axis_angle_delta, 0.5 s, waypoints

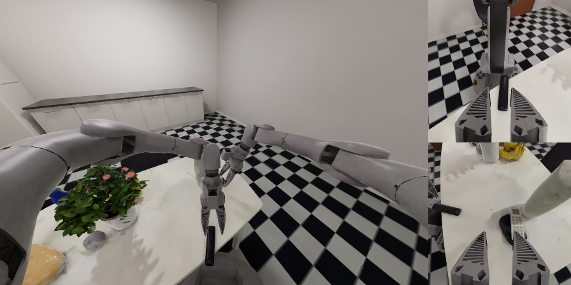R 535 -28 104, -9 43 -90, 98 21 0, 76. L 273 28 95, -50 -3 -87, -5 100 0, 59. Base. Camera 49 24 678, 84 0 -54, 0 -100 0

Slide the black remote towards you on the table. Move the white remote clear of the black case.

right position: 0.0 0.0 0.0; gripper: 7.8
left position: 0.0 0.0 0.0; rotation: 0.93 0.05 -0.35 0.1; gripper: 6.0
base: 1.1 1.0 -0.8
